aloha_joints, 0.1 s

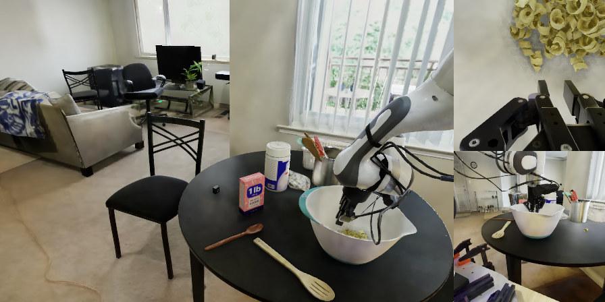R joints -22 14 16 -143 18 169 -79, 518 -54 109, 23 8 -97, -81 57 -15, 23. Camera -93 513 701, 87 -25 -42, -28 -96 0
[-0.387, 0.248, 0.282, -2.500, 0.318, 2.958, -1.378, 0.26]

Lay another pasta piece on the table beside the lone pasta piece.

[-0.402, 0.342, 0.300, -2.457, 0.318, 3.034, -1.451, 0.27]
